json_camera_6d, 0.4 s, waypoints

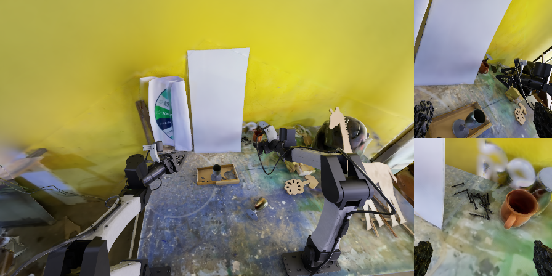R 298 19 923, -34 -17 92, 88 -40 26, 93. L -116 68 698, 66 -47 59, 63 -9 -77, 93. Camera 810, -2 -68 -73
{"right": {"position": [0.298, 0.019, 0.923], "rotation": [-0.322, -0.903, -0.285, 0.882, -0.396, 0.257], "gripper": 0.093}, "left": {"position": [-0.116, 0.068, 0.698], "rotation": [-0.412, -0.880, -0.235, 0.626, -0.086, -0.775], "gripper": 0.093}}

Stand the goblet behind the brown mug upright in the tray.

{"right": {"position": [0.331, -0.026, 0.967], "rotation": [-0.209, -0.894, -0.397, 0.928, -0.310, 0.209], "gripper": 0.094}, "left": {"position": [-0.114, 0.066, 0.672], "rotation": [-0.323, -0.815, -0.481, 0.689, 0.146, -0.710], "gripper": 0.094}}
